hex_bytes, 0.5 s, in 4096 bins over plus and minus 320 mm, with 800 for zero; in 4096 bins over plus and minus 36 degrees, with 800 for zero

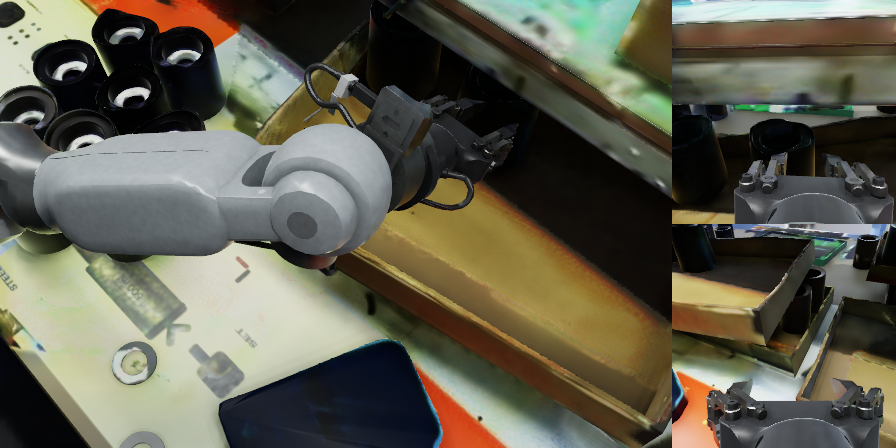R 305 632 19, 21 61 76, 96 3 -29, 89. L 169 541 440, 62 44 65, 72 0 -69, 42. Camera 816, 0 87 50, 100 0 0

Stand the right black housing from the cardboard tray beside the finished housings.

80080080080080080000086881390A7EC7308078B2
